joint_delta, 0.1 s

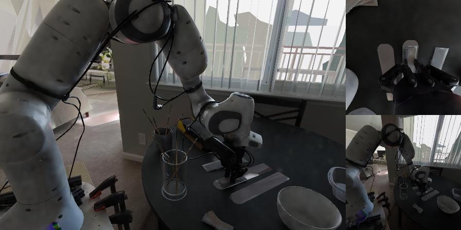R joints -4 39 -5 -112 8 151 -5, 600 -104 19, 0 0 -100, 16 99 0, 30. Camera 52 -504 562, 51 76 -39, 83 -56 1

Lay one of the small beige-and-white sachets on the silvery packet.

R496502501511500493492486
